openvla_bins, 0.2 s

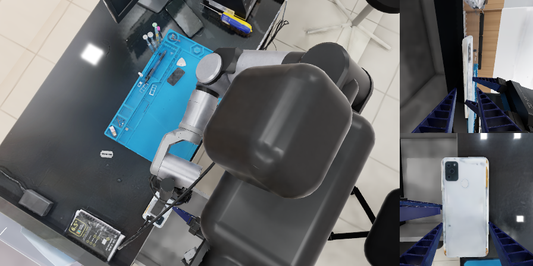R -105 203 1056, -17 45 87, -86 -50 9, 77. L -79 254 1052, -85 -46 27, -16 -26 -95, 35. Camera 1089, 0 -17 -99

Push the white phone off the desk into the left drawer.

128 128 128 128 128 128 174 124 126 129 128 128 128 91
